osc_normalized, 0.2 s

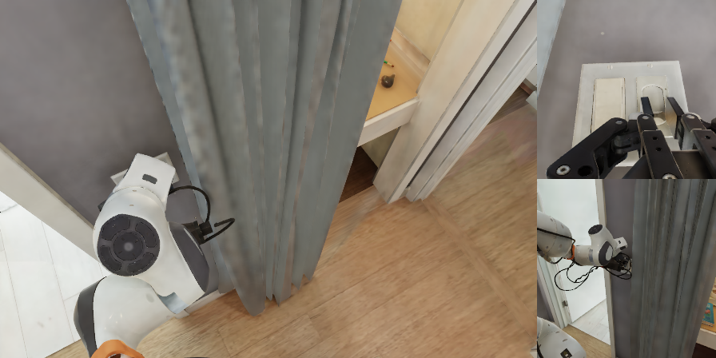R 547 118 1186, 67 7 -74, -10 99 0, 18. Camera 138 -7 1857, 44 -17 -88, -35 -94 0

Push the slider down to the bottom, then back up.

[0.001, 0.000, -0.025, -0.002, 0.012, -0.003, 0.15]
